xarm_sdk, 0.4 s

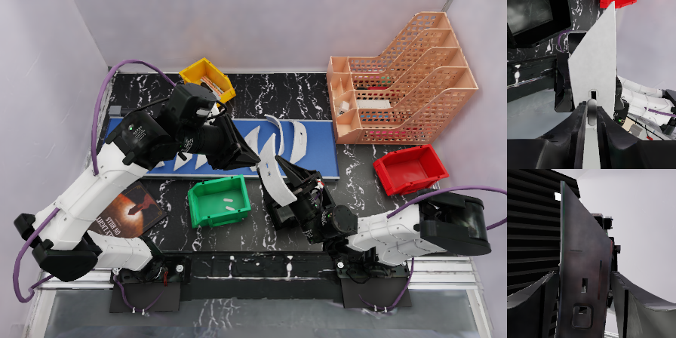R 153 -17 315, 82 48 32, -13 69 -72, 48. L 155 27 351, 32 -69 -65, 17 -63 75, 8. Camera -203 36 946, 49 -2 -87, -2 -100 1
right.set_servo_cartesian([152.8, -17.4, 315.0, -66.2, 38.5, -43.9])
right.set_gripper_position(456)
left.set_servo_cartesian([154.7, 26.8, 351.0, 130.9, -4.7, 20.8])
left.set_gripper_position(80)

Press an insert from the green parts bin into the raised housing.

right.set_servo_cartesian([152.7, -17.4, 315.1, -66.2, 38.6, -43.9])
right.set_gripper_position(57)
left.set_servo_cartesian([154.2, 27.3, 348.6, 131.4, -4.8, 20.7])
left.set_gripper_position(0)
